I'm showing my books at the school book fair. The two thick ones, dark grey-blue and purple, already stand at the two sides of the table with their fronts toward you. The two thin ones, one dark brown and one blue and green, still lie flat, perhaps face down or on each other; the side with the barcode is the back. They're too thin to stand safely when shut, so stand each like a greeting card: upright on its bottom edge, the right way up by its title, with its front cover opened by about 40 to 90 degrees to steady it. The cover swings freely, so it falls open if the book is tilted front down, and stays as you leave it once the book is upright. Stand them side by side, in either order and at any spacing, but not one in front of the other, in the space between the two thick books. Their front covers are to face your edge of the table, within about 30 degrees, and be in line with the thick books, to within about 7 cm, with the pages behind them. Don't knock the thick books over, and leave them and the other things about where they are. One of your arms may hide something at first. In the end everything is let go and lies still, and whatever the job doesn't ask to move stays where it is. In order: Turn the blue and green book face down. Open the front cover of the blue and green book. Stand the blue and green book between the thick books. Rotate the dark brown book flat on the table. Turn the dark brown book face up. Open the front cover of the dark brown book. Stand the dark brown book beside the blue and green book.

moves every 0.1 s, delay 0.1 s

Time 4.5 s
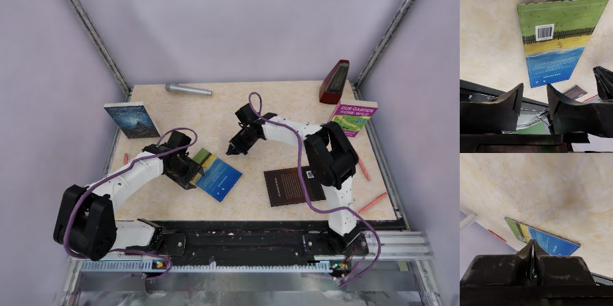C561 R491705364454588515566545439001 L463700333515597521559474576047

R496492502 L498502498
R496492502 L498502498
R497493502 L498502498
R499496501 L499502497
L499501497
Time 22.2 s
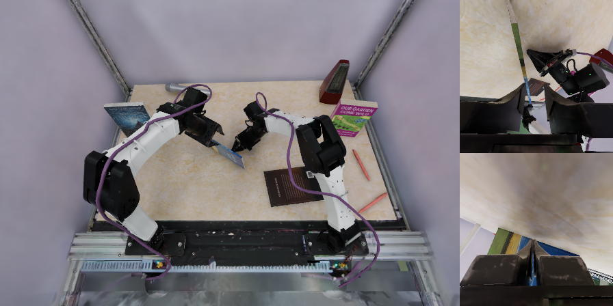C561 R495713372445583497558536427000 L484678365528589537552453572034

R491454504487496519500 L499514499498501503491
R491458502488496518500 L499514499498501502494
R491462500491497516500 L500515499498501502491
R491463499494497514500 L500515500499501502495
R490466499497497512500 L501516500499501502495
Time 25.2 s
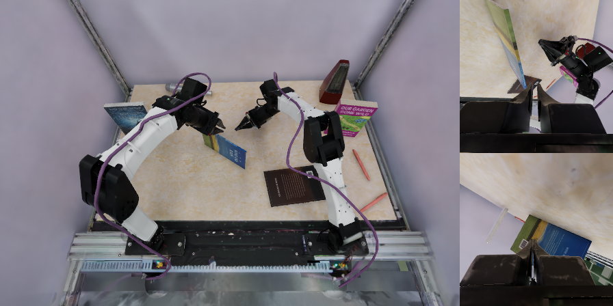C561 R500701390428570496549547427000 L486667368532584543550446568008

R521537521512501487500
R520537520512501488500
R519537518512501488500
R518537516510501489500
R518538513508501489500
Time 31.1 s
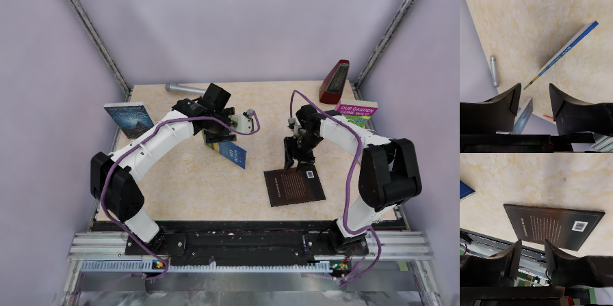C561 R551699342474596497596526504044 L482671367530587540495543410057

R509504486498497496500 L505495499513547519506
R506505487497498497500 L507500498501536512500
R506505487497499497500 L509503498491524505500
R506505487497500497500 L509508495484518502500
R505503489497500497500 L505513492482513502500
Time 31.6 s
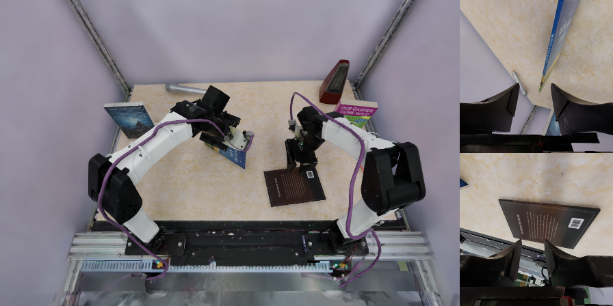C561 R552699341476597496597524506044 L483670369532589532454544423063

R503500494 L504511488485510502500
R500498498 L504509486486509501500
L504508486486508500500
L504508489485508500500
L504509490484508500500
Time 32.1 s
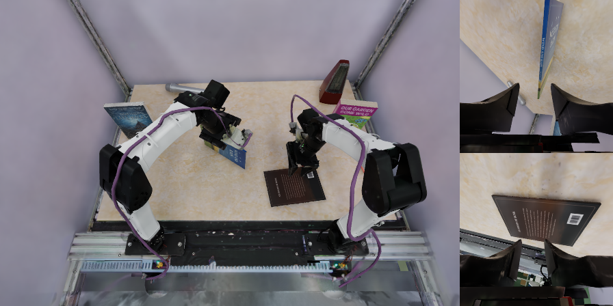C561 R553699339478597495597523506044 L483674368532593517448533421063

L503508489487507500500
L503505488490505500500
L502501488493504499500
L503499490495503499500
L504499492496503499500
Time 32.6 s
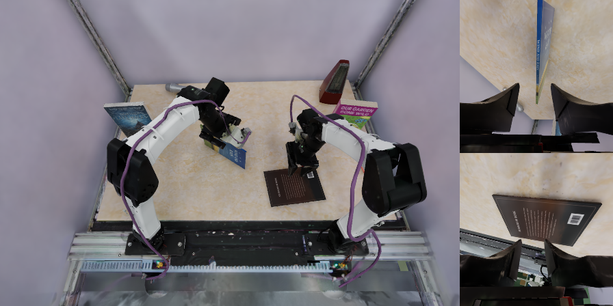C561 R553699339478597495597523507044 L483676367532594509445526421063

L503499492496503499500
L503499494496503499500
L503499496497502499500
L502501497
L500502498
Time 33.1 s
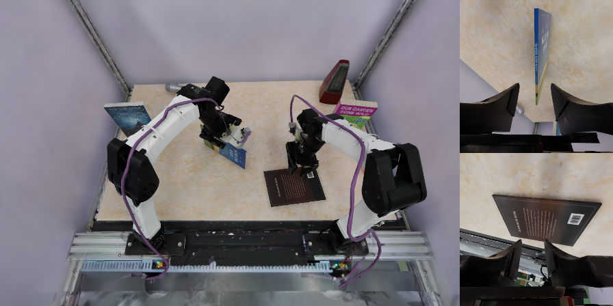C561 R553699339478597495597523506044 L484676366533594505444524421063

L499502499
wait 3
L499508500496500504500
L499515500492500507500
L500521500488500509489
L499521499488500510489
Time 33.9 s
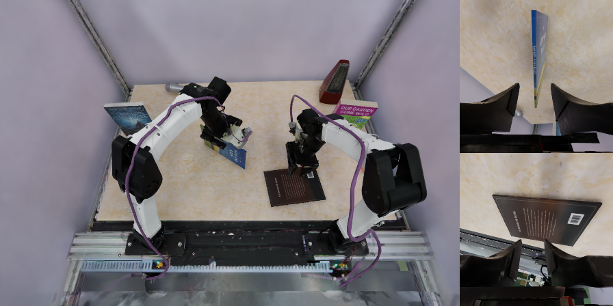C561 R553699339478597495597523506044 L484678366531595500443519420062

L496515496490500509492
L495509495492500507490
L494505495494499506491
L495505497495499506493
L496506497496500505500
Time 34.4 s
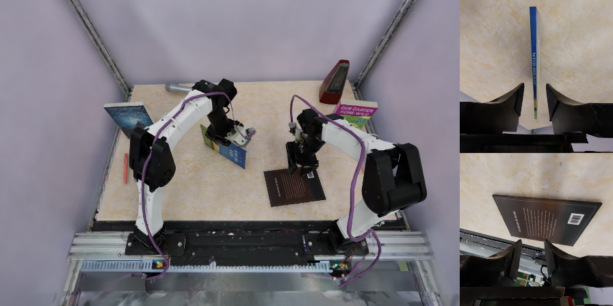C561 R553699339478597495597523506044 L485685366524597489442505419044

L496507498496500505491
L496507498496500505491
L497504499498499504493
L497501499499500503483
L496499498500499503484
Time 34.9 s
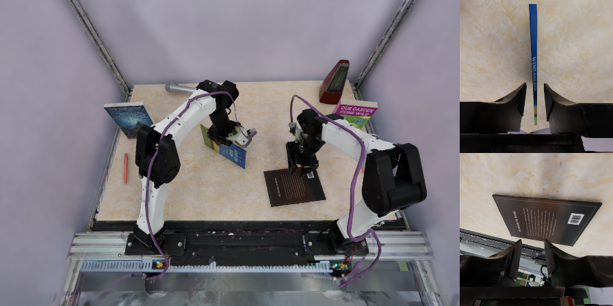C561 R553699339478597495597523506044 L485688366521597485442500419031

L496498498500500503488
L496498498
L496498499
L496498499
L497498500501499502482
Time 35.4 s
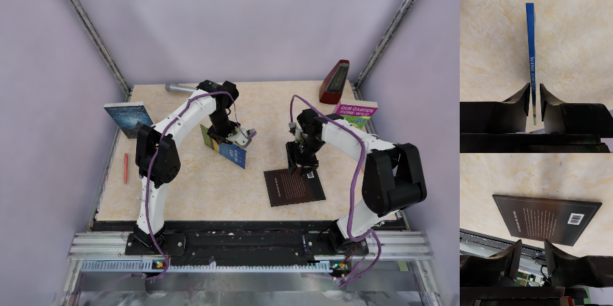C561 R553699339478597495597523506044 L484688366520597484442499419019

L498499500500499501482
L500499500500499500489
L500499499500499500494
L500499500500500500494
L500499500500500500494
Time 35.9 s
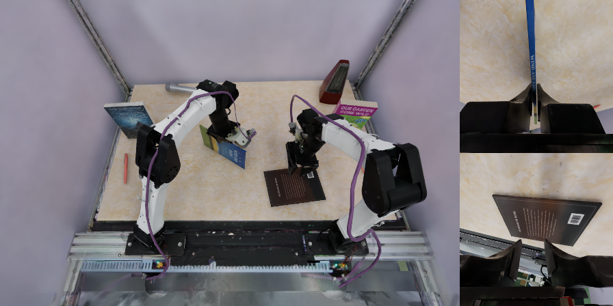C561 R553699339478597495597523506044 L483688366519597485442498419007

hold
hold
hold
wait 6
L502495494503495498494
L503490488506490496494
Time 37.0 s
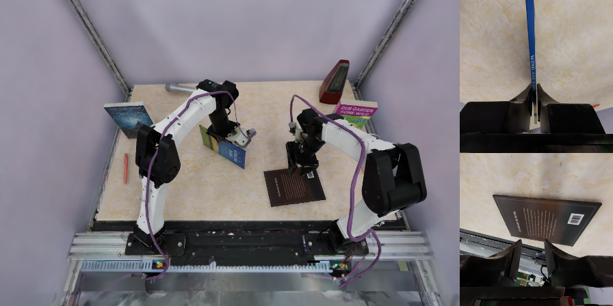C561 R553699339478597495597523506044 L483687365519597484442498418007

L510490480507483496494
L518488474508478496494
L528488476508475496494
L532490478507472496494
L532492482503470497494
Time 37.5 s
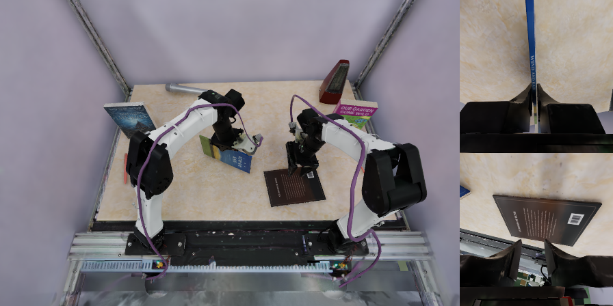C561 R553699339478597495597523506044 L488686355520597491457500410007

L531493484500468498494
L529493486496468499494
L530494489494468499494
L528498491491469499494
L522504489487470500494
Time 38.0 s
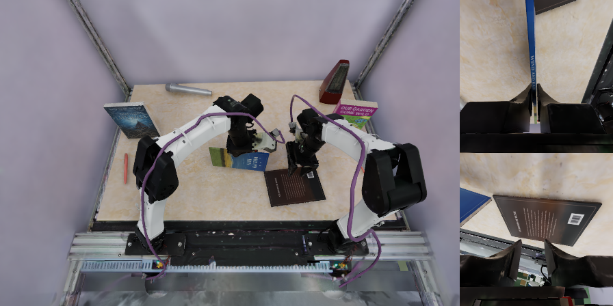C561 R553699339478597495597523506044 L501684348524597496492498400007

L517505488485471500494
L516503488484472498494
L514502488484472496494
L512501488485472495494
L507502491486471494494
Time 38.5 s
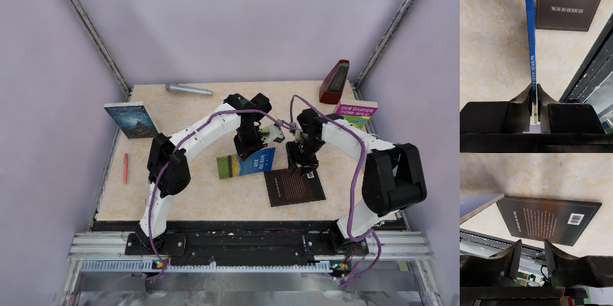C561 R553699339478597495597523506044 L506685345525596489524483404007

L504503495487471493494
L498505500487470492494
L494505504488471491494
L491505506490471490494
L489506507491471491494
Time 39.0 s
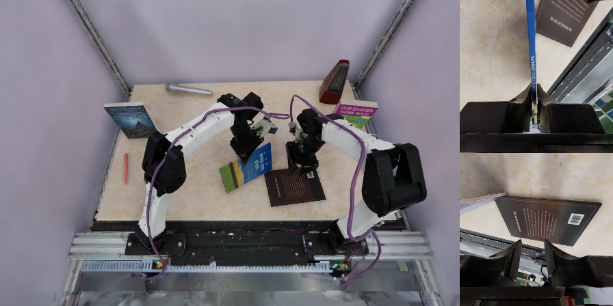C561 R553699339478597495597523506044 L506686342537591482551464422007

L486506508493471490494
L485505509494472491494
L484506508495472490494
L488502507495473487494
L488503505496472486494
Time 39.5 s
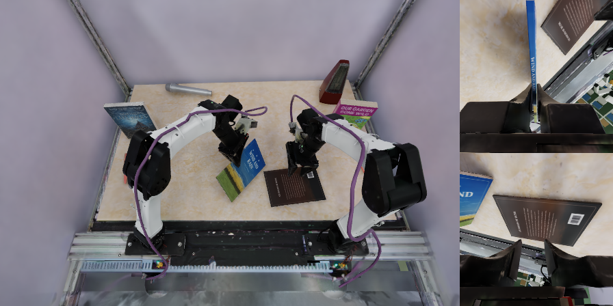C561 R553699339478597495597523506044 L500690342550585485569451447007

L487503505496472485494
L487505505497474484494
L488506506497478484494
L493504508499483486494
L495504509499489487494
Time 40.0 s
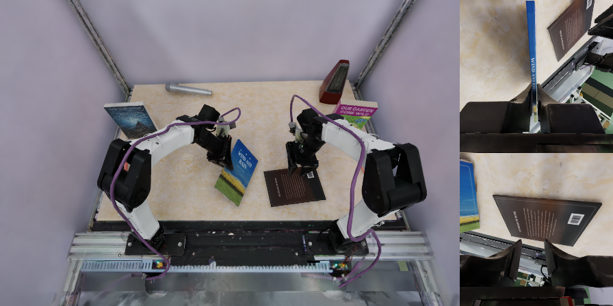C561 R553699339478597495597523506044 L494693340565576494572436472007

L497504510500493488494
L496505509501496488494
L496506508501497489494
L496506506500499489494
L497506505500500488494
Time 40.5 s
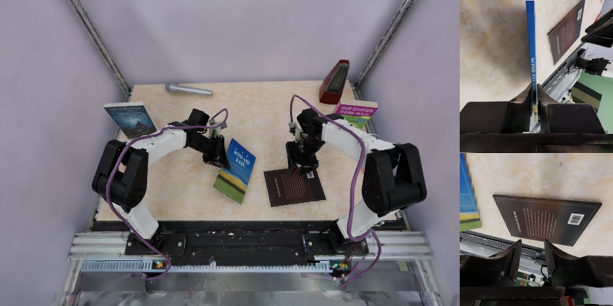C561 R553699339478597495597523506044 L492694343572569498567429478007

L498506504499500489494
L500505501500501491494
L502503500501502493494
L502502499502502495494
L502502499502502495494
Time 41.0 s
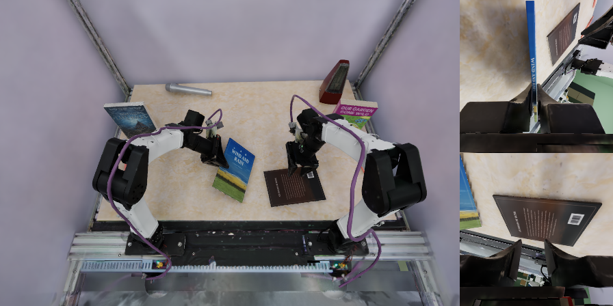C561 R553699339478597495597523506044 L491695344575566497564426480007

L502502499502502495494
L502501499501502495494
L501500500501501496494
hold
hold
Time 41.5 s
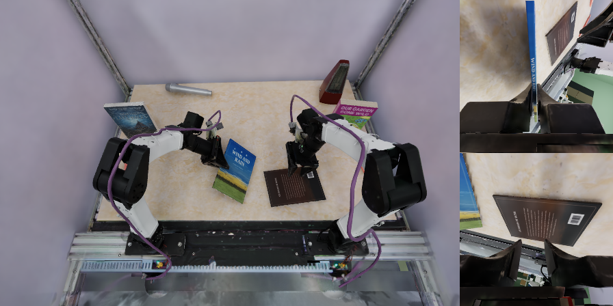C561 R553699339478597495597523506044 L491696343578562497561423480007

hold
hold
hold
hold
L502499500501500501514
L505498500501500501512
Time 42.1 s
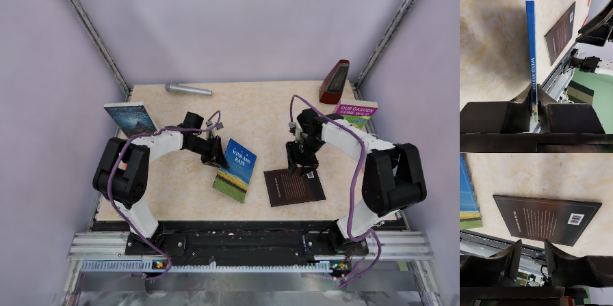C561 R553699339478597495597523506044 L491696344579562497560423479007

L505497500500500501529
L505497500500500501518
L502500501500500502522
L499504501500499503510
L494511503501499505507
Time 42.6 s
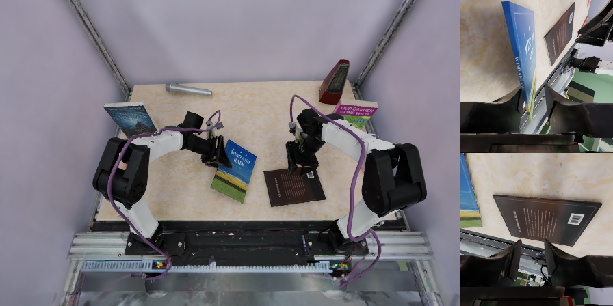C561 R553699339478597495597523506044 L491696344579561497560423478045

L489518505502500507500
L485525506503500509500
L482531507503499512500
L481531507503499513500
L482530506503499513500
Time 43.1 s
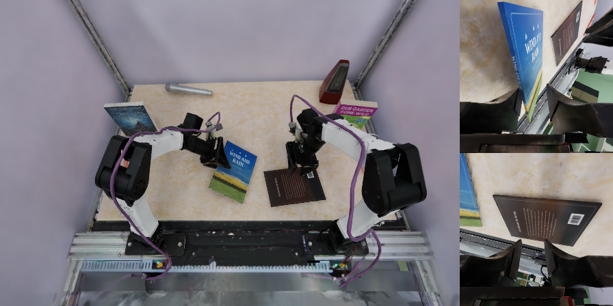C561 R553699339478597495597523506044 L488701345576565498563426476045

L483527505503499512500
L484525505503498512500
L485521504502498510500
L486518504501498508500
L483514505501499507500
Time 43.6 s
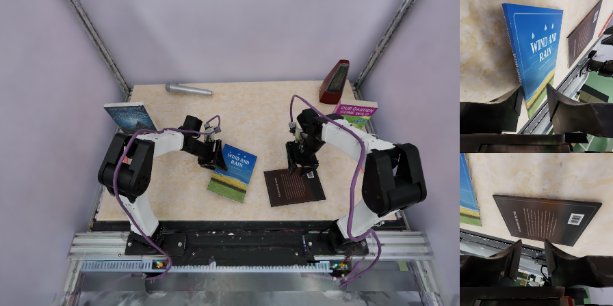C561 R553699339478597495597523506044 L485707346571570500568432473045

L479511506500499506500
L477504506500499506500
L477499505499499505500
R488501500 L482492502496496507489
R475502500 L488486501494492509489
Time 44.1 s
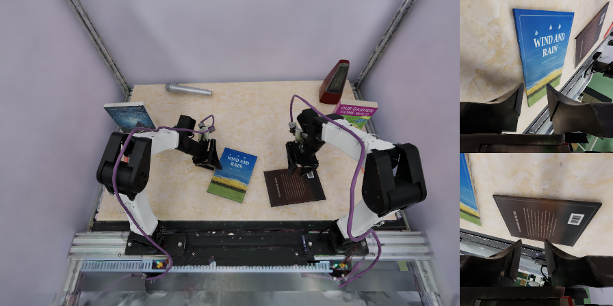C561 R553699339478597495597523506044 L479708349570572502570433474043

R469502500 L492485501492486511486
R471502501 L493485501490481514493
R476502505502503501500 L493485502490477516490
R477501507503503501500 L493487503489475517494
R476502508503503501500 L494489502489474518490
